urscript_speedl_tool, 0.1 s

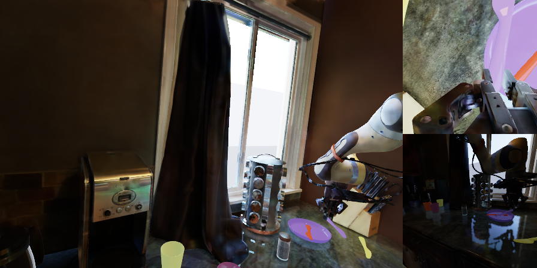R 648 437 900, 0 99 12, -99 -1 10, 20. Camera 523, 1 9 100, 100 -8 0

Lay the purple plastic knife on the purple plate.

speedl(in_tool([-0.032, 0.081, 0.001, 0.00, 0.00, 0.00]), a=5)
rq_move(255)
